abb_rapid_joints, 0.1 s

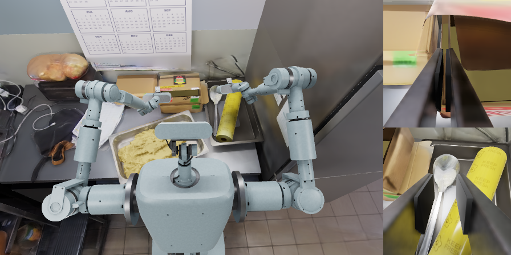R joints 51 95 -73 -85 -123 -14 -63, 712 -242 233, 64 11 -76, 17 -98 0, 24. L joints -51 100 79 -88 -37 25 -151, 748 163 154, 76 1 -65, 1 -100 0, 2. Camera -198 -9 1271, 52 -2 -85, -2 -100 1
T_ROB_R: MoveAbsJ [50.8,94.7,-72.7,-84.8,-122.5,-13.6,-63.1], vmax, fine, tool0;
T_ROB_R: g_MoveTo 24.5;
T_ROB_L: MoveAbsJ [-50.9,100.0,78.5,-88.4,-37.0,25.1,-150.9], vmax, fine, tool0;
T_ROB_L: g_MoveTo 2.3;

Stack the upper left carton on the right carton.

T_ROB_R: g_MoveTo 25.0;
T_ROB_L: MoveAbsJ [-50.7,99.7,78.4,-88.6,-36.6,25.2,-150.9], vmax, fine, tool0;
T_ROB_L: g_MoveTo 0.0;
